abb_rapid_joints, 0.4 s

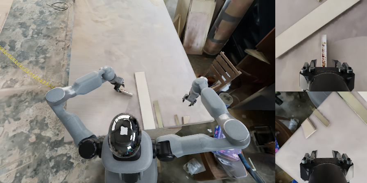R joints -71 -29 31 103 11 39 -67, 369 -446 909, 0 -1 -100, 61 80 0, 50. L joints 134 50 -104 -93 -27 23 65, 508 80 878, 8 -27 -96, -90 39 -19, 52. Camera -92 -43 1996, 46 -1 -89, 1 -100 1
T_ROB_R: MoveAbsJ [-70.6,-28.8,30.7,102.7,10.7,39.1,-67.4], vmax, fine, tool0;
T_ROB_R: g_MoveTo 50.4;
T_ROB_L: MoveAbsJ [134.3,49.9,-104.4,-93.3,-26.8,22.9,64.6], vmax, fine, tool0;
T_ROB_L: g_MoveTo 51.5;

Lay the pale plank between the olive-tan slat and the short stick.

T_ROB_R: g_MoveTo 50.7;
T_ROB_L: MoveAbsJ [135.6,50.3,-104.1,-93.2,-26.5,23.1,63.2], vmax, fine, tool0;
T_ROB_L: g_MoveTo 38.4;
